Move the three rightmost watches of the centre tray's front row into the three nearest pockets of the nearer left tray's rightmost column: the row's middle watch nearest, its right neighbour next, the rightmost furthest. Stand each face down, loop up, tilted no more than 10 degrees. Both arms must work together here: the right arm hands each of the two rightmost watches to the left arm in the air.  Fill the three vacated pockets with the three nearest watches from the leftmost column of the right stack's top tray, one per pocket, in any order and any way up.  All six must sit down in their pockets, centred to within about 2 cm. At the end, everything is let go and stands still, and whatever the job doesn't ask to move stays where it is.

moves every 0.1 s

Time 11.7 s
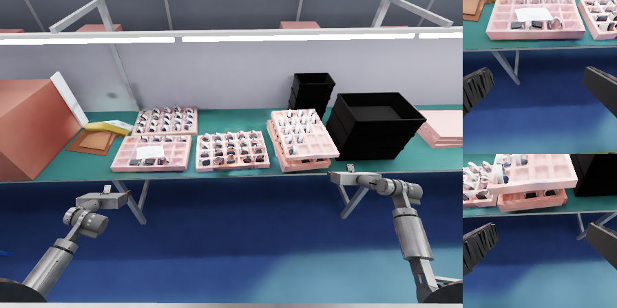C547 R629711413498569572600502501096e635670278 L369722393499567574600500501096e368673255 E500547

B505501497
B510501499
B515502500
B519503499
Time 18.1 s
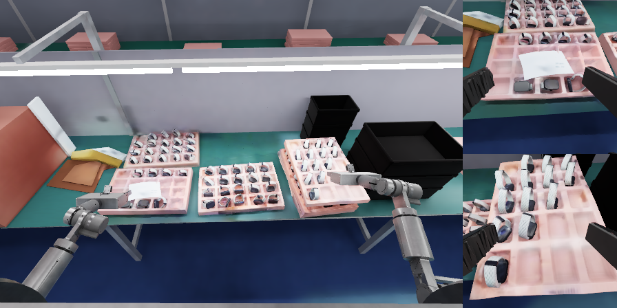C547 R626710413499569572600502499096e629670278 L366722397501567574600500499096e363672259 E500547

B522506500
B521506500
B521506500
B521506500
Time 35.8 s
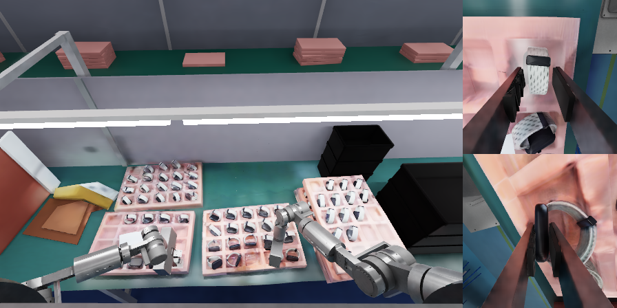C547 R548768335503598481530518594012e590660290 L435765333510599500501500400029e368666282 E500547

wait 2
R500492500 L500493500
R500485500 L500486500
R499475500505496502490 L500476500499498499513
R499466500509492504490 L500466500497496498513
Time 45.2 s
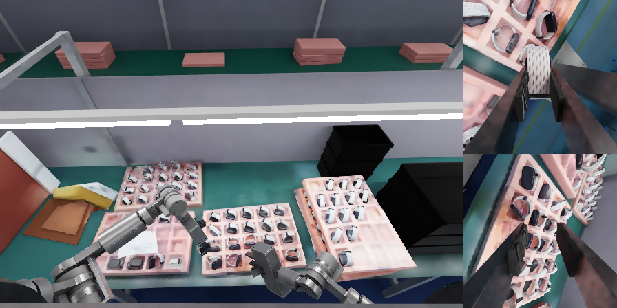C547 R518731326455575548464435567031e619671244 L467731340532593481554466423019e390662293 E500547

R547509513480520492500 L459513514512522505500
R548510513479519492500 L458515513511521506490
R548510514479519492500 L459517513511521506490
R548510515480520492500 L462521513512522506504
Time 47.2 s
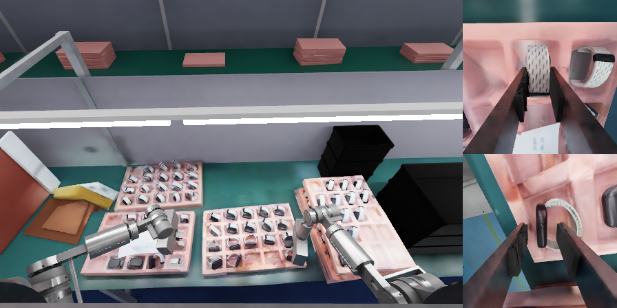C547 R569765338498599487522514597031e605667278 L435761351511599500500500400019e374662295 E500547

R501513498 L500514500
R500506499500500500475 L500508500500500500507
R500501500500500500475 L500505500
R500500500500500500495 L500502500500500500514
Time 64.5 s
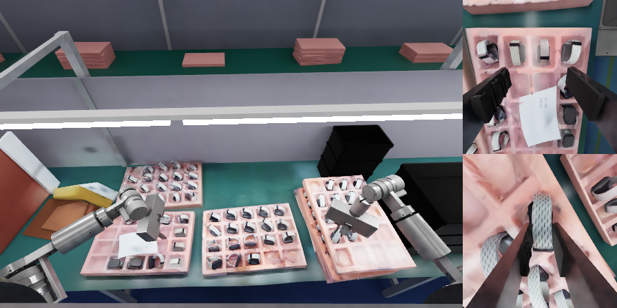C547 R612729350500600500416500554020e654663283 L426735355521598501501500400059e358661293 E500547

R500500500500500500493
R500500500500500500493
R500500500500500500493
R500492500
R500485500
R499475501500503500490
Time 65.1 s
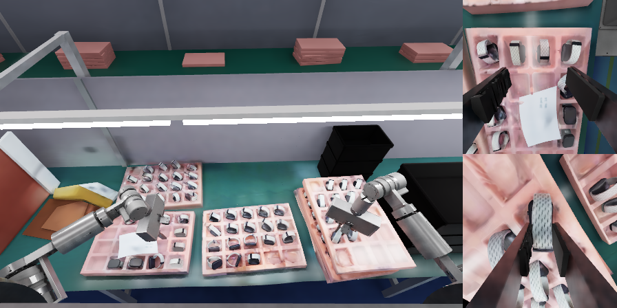C547 R612726350500600500416500554020e654662283 L426735355521598501501500400059e358661293 E500547

R499466501500505500490
R478471497501510500490
R457480493501516500490
R446491491500516500490
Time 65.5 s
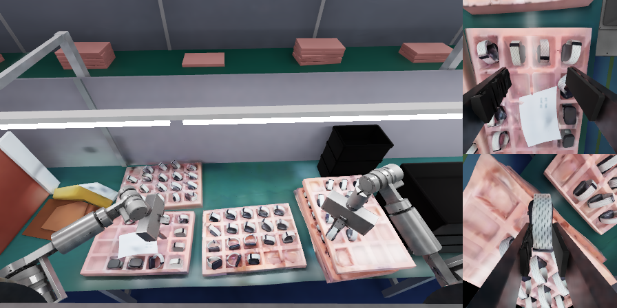C547 R603714348500600500426500567020e647664286 L426735355521598501501500400059e358661293 E500547

R443498490500516501490
R440499489500517501490
R442499488500516500490
R442502488500516501490
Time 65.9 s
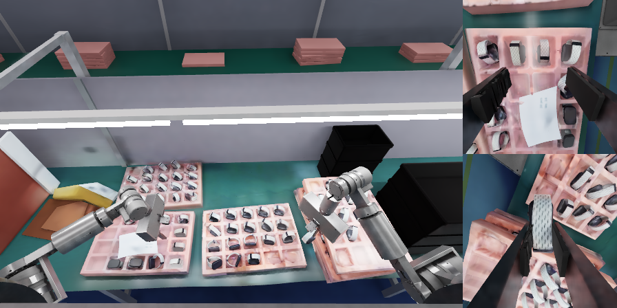C547 R575714343500600500449500586019e623667285 L426735355521598501501500400059e358661293 E500547

R442506489500516501490
R448520490500516500490
R454532492500516500504
R467542493499516500500e477499489
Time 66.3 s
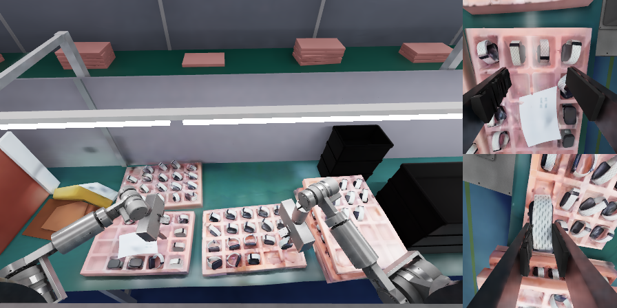C547 R554725340500600500473500596019e605667281 L426735355521598501501500400059e358661293 E500547

R477550496499516500490
R484549498500513500490
R488544497500509500504
R493532497499505500500
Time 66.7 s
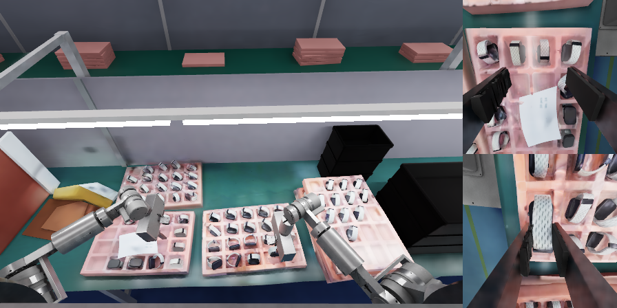C547 R548745339500600500490500600019e600666278 L426735355521598501501500400059e358661293 E500547

R495520498499501500490
R497509500
R500501500500500500504
hold
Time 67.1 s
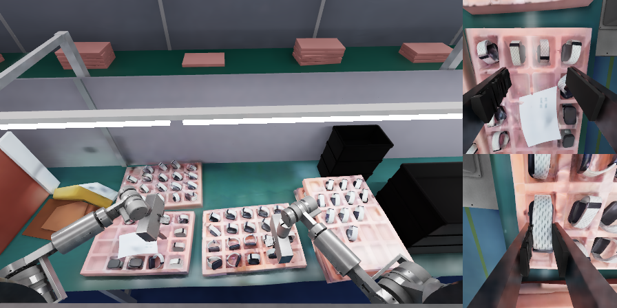C547 R547749339500600500491500600019e599666279 L426735355521598501501500400059e358661293 E500547

R500500500500500500490
hold
R498507499500501500504
R497514499
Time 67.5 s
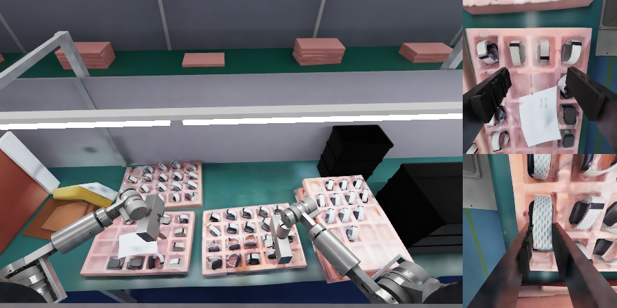C547 R546752339500600500492500600019e599666279 L426735355521598501501500400059e358661293 E500547

R498519499500501500490
R498522499
R499516499500500500504
R500512500
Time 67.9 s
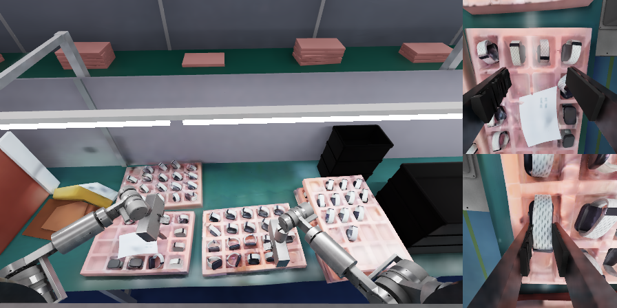C547 R546760339500600500492500600019e597666279 L426735355521598501501500400059e358661293 E500547

R500508500500500500506
R500504500
R500502500500500500514
R500500500500500500510
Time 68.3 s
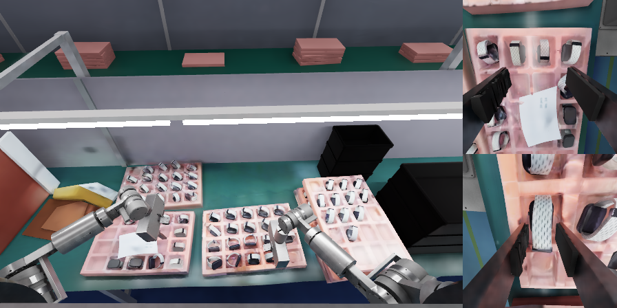C547 R546761339500600500492500600030e597665280 L426735355521598501501500400059e358661293 E500547

hold
hold
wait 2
R499492500
R500485500
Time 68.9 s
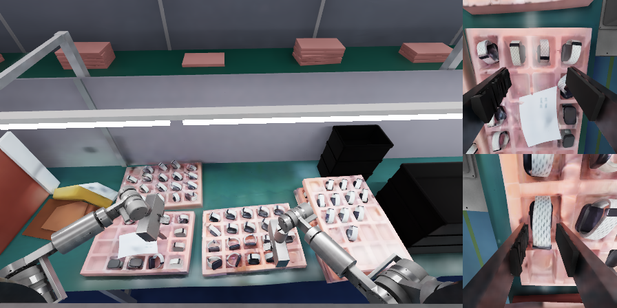C547 R545760339500600500492500600030e597665280 L426735355521598501501500400059e358661293 E500547

R502472501500500500513
R503460502500500500513
R516458514
R529456524
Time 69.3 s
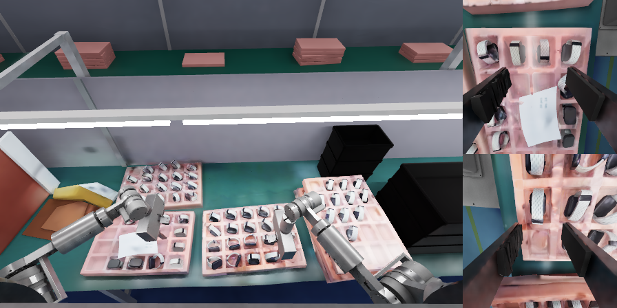C547 R551742342500600500492500600042e602666281 L426735355521598501501500400059e358661293 E500547

R537463530500488500500
R543468535500475500500
R546469537501473500500
R545469536501473500500
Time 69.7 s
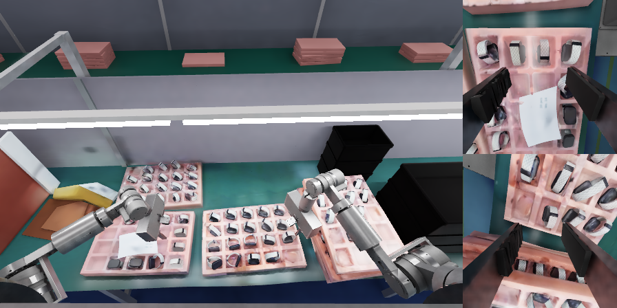C547 R568727356499600499457501590042e615664293 L426735355521598501501500400059e358661293 E500547

R546469536501472500500
R547470536501473500500
R552479529501473499500
R557487523500472499500
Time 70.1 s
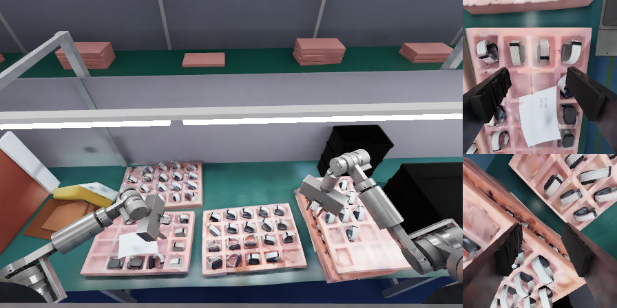C547 R590717369500600500422500563042e632659303 L426735355521598501501500400059e358661293 E500547

R558497515500475500500
R555505509501477500500
R542506504500484499500
R528504502500492499500
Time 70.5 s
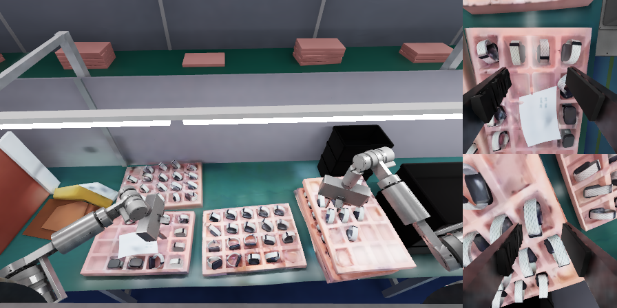C547 R609718373500600500407500537042e647656304 L426735355521598501501500400059e358661293 E500547

R513502501500496500500
R503500500
hold
hold
R501509499500496500500
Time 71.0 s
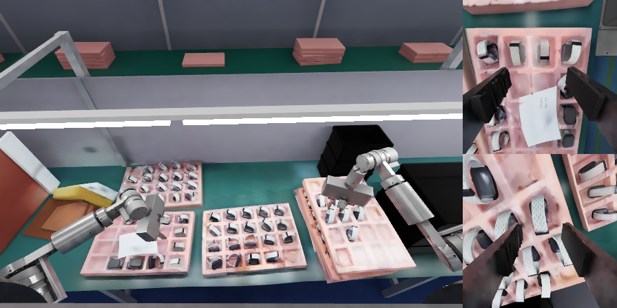C547 R611719373500600500406500534042e649656303 L426735355521598501501500400059e358661293 E500547

R501518498500492500500
R501522497500492500500
R501523498500493500500
R501519498499497499500
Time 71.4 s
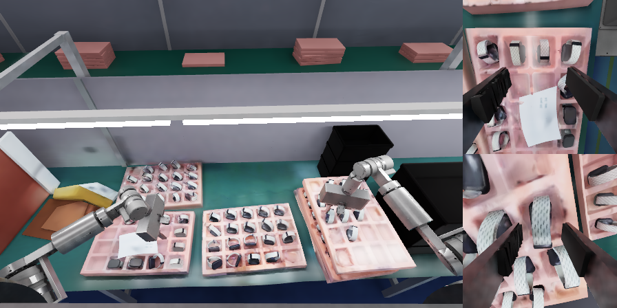C547 R612728373500600500403500524042e650657302 L426735355521598501501500400059e358661293 E500547

R500513498
R499506500500500500470e506497502
R500501500500500500470e508496503
R502499501500500500490
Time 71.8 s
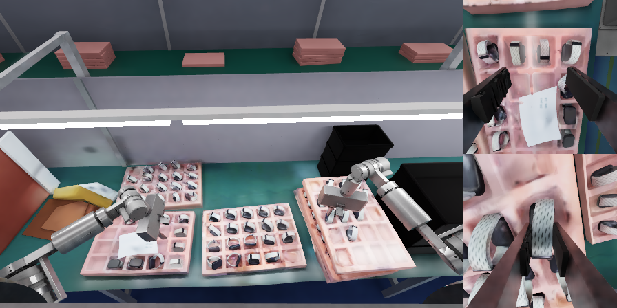C547 R612731372500600499403500524020e651656303 L426735355521598501501500400059e358661293 E500547

R500499500500500500493
R500500500500500500493
R500500500500500500493
R500493500
R500486500
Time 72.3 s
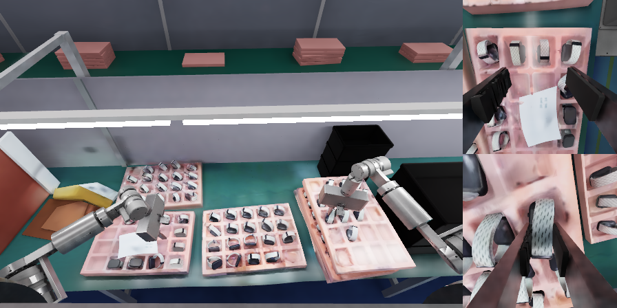C547 R612729372500600499403500523020e651656303 L426735355521598501501500400059e358661293 E500547

R500475500500504500490
R499466500500509500490
R483472490501518500504
R468480479501526500500
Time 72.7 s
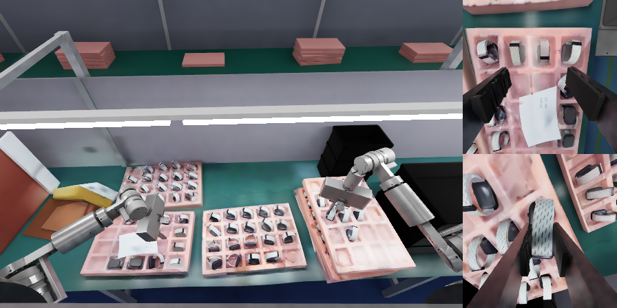C547 R607717369501600500410501544019e649656303 L426735355521598501501500400059e358661293 E500547

R460491472500527501490
R455498469500527501490
R455500469500527500504
R455500469500527500500
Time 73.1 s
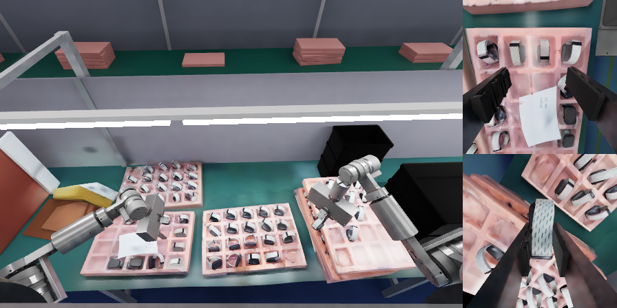C547 R588715356501600500438500578020e635663295 L426735355521598501501500400059e358661293 E500547

R455501469500527501490
R455502468500528501490
R461516471500528500490
R467529475500527500490e473508472
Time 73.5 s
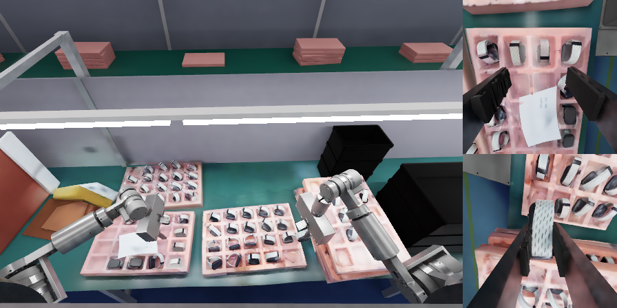C547 R571720344500600501478499598019e620667285 L426735355521598501501500400059e358661293 E500547

R481543483499519501490e488506476
R496553493499510500490
R503550496499505499490
R504545497
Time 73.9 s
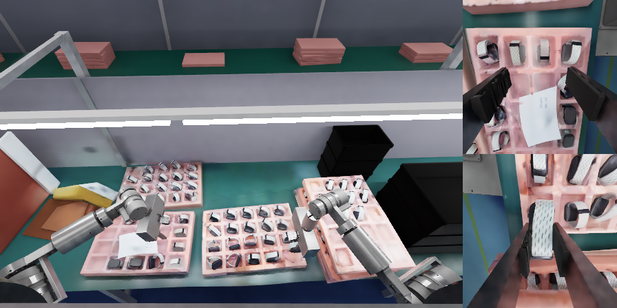C547 R568739341500600500493500600019e618669278 L426735355521598501501500400059e358661293 E500547

R503532498
R502521498
R501511499
R500502499500500500504
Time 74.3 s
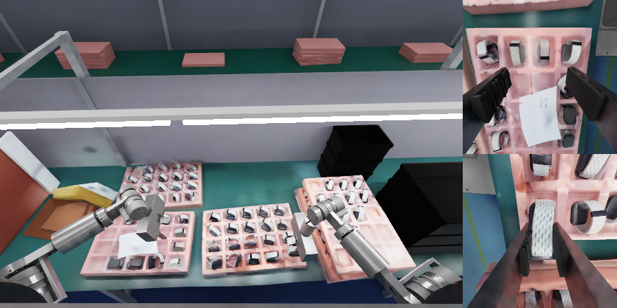C547 R569749341500600500493500600019e618669277 L426735355521598501501500400059e358661293 E500547

R500500500500500500490
R500500500500500500493
R500499500500500500493
R500500500500500500493
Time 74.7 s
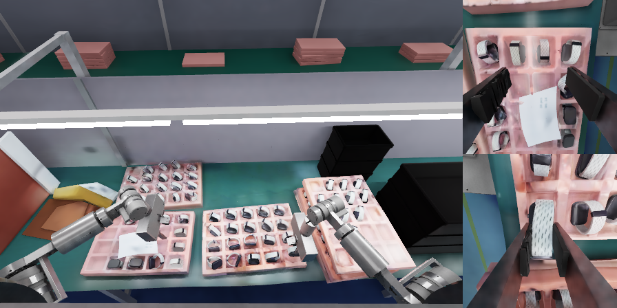C547 R569749341500600500493500600020e618669277 L426735355521598501501500400059e358661293 E500547

hold
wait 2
R500507500
R501515500
R501520500
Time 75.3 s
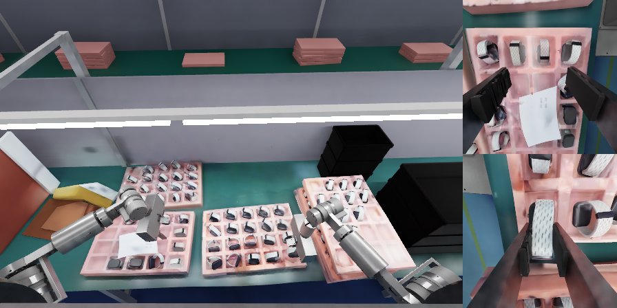C547 R569754341500600500493500600020e617669277 L426735355521598501501500400059e358661293 E500547

R500522500
R500517500
R500512500
R500508500500500500506
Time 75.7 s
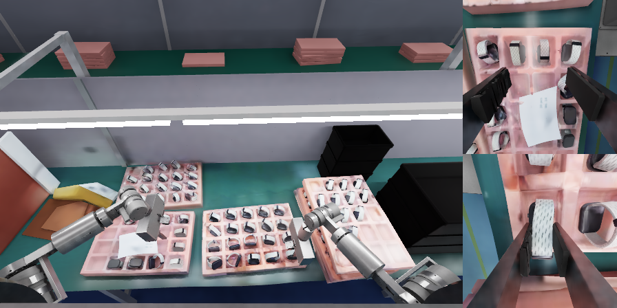C547 R569761341500600500493500600020e616669277 L426735355521598501501500400059e358661293 E500547

R500505500
R500502500500500500514
R500500500500500500510
hold
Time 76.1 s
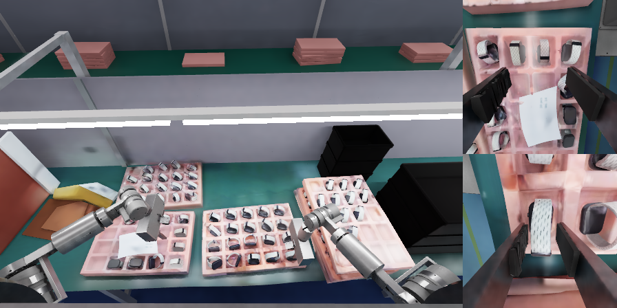C547 R569762341500600500493500600030e616669278 L426735355521598501501500400059e358661293 E500547

hold
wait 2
R500494500
R500487500
R500477500500500500540
